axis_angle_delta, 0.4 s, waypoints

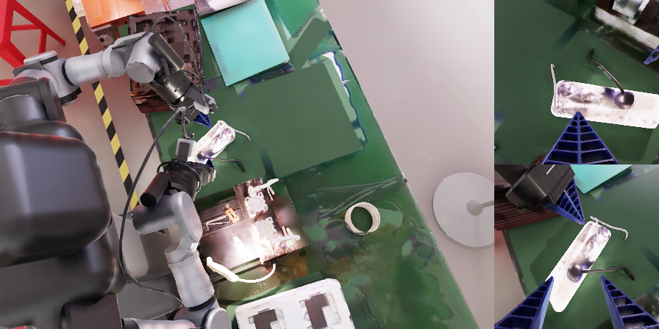R 266 131 116, 35 62 -70, 87 -50 0, 65. L 331 222 93, 36 -50 -79, -82 -58 -1, 0. Camera 295 -198 1122, 9 25 -96, 94 -35 0

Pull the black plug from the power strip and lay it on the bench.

right position: -0.3 0.0 -1.4; rotation: -0.98 -0.04 0.19 0.2; gripper: 6.4
left position: 0.0 0.0 0.0
